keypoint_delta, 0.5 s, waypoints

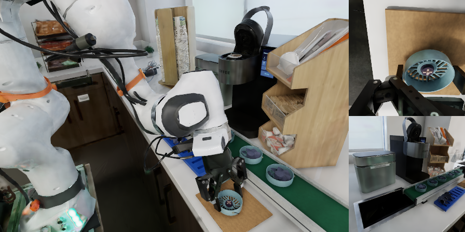R 97 467 365, 17 94 -30, 87 -1 49, 66. Camera 488, -5 48 88, 100 10 0

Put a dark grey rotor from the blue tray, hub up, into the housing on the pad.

R499497500486499493509501507
